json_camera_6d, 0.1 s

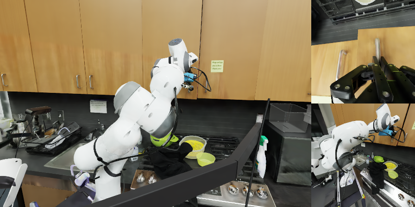R 218 -131 1104, 35 52 77, -88 -10 47, 11. Camera 861, 0 -98 -22
{"arm": {"position": [0.218, -0.131, 1.104], "rotation": [-0.321, 0.846, -0.426, -0.878, -0.098, 0.469], "gripper": 0.011}}

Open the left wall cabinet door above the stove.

{"arm": {"position": [0.167, -0.115, 1.022], "rotation": [-0.366, 0.838, -0.405, -0.847, -0.119, 0.518], "gripper": 0.000}}
